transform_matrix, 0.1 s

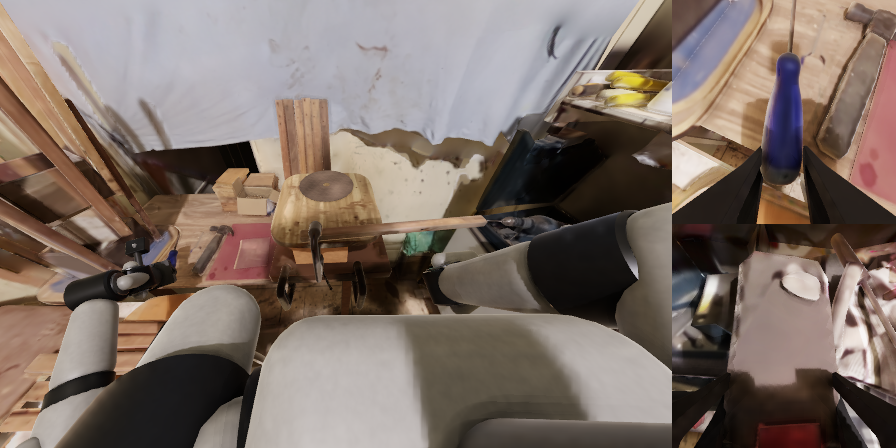R 312 -606 118, 10 -69 -72, -99 -16 1, 73. L 372 583 67, 61 29 -74, 43 -90 0, 31. Base. Camera 62 60 585, 71 0 -71, -1 -100 0
right matrix: 0.126 -0.987 0.103 0.312 -0.710 -0.163 -0.686 -0.606 0.693 0.013 -0.721 0.118; gripper: 0.073
left matrix: 0.666 0.435 0.606 0.372 0.319 -0.901 0.295 0.583 0.674 -0.003 -0.739 0.067; gripper: 0.031
base: 0.000 0.000 0.000

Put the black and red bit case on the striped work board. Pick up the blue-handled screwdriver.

right matrix: 0.122 -0.987 0.105 0.313 -0.701 -0.161 -0.694 -0.608 0.702 0.011 -0.712 0.123; gripper: 0.032
left matrix: 0.667 0.435 0.605 0.372 0.320 -0.900 0.294 0.583 0.673 -0.002 -0.740 0.067; gripper: 0.000
